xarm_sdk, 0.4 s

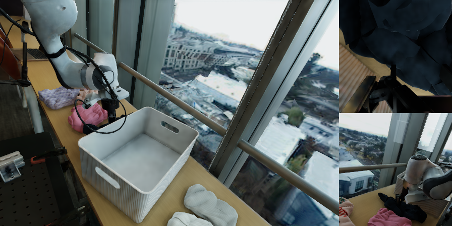R 568 203 39, 10 -20 -98, 34 93 -15, 65. Camera 304 -414 552, 61 63 -49, 78 -58 22
arm.set_servo_cartesian([568.4, 203.4, 38.7, -171.1, 9.1, 161.4])
arm.set_gripper_position(627)

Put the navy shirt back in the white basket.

arm.set_servo_cartesian([574.0, 202.5, 27.9, -172.7, 9.1, 161.7])
arm.set_gripper_position(588)
